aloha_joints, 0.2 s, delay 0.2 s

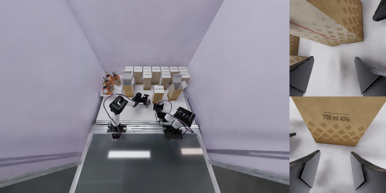R joints 51 86 11 50 48 17, 271 -155 51, 96 2 -28, 2 -100 2, 61. L joints -38 113 51 39 33 54, 348 -55 63, 27 -90 -33, -78 0 -62, 82. Camera -165 11 956, 53 -1 -85, 0 -100 1
[-0.666, 1.976, 0.889, 0.673, 0.573, 0.951, 0.89, 0.888, 1.493, 0.190, 0.866, 0.834, 0.305, 0.66]

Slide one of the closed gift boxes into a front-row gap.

[-0.626, 1.652, 0.767, 0.520, 0.359, 0.677, 0.77, 0.728, 1.616, 0.260, 1.179, 0.647, 0.154, 0.67]
